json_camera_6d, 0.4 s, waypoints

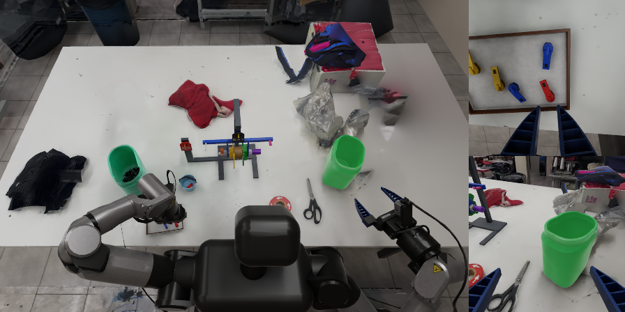R 466 140 972, -35 -62 70, 93 -34 16, 102. L -239 265 1130, 2 53 85, 99 -14 6, 19. Camera 1157, -1 -51 -86
{"right": {"position": [0.466, 0.140, 0.972], "rotation": [-0.137, -0.704, -0.697, 0.925, -0.342, 0.164], "gripper": 0.102}, "left": {"position": [-0.239, 0.265, 1.130], "rotation": [-0.147, -0.835, 0.531, 0.989, -0.136, 0.060], "gripper": 0.019}}

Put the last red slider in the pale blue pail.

{"right": {"position": [0.466, 0.140, 0.972], "rotation": [-0.137, -0.704, -0.697, 0.925, -0.342, 0.164], "gripper": 0.102}, "left": {"position": [-0.238, 0.280, 1.154], "rotation": [-0.125, -0.837, 0.533, 0.992, -0.112, 0.056], "gripper": 0.020}}
